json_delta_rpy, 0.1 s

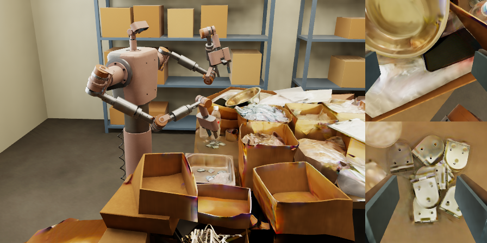R 462 142 68, 21 38 -90, 88 -48 0, 47. L 458 391 420, 28 2 -96, -67 -72 -21, 78. Camera 944 -1737 868, -32 88 -34, 94 34 0

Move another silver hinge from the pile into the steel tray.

{"right": {"position": {"x": 1.5, "y": 2.3, "z": -6.7}, "rotation": {"roll": 0.5, "pitch": -0.2, "yaw": 0.9}, "grip": 0.59}}
